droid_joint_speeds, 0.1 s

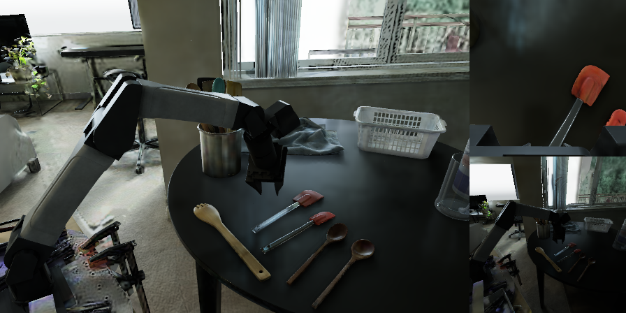R joints -17 133 116 -46 -21 -45, 521 -122 75, 51 23 -83, 53 -84 9, 41. Camera 25 -575 518, 58 68 -46, 76 -65 -2

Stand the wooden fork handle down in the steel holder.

[0.03, -0.10, -0.09, -0.44, 0.06, -0.74, 0.45]
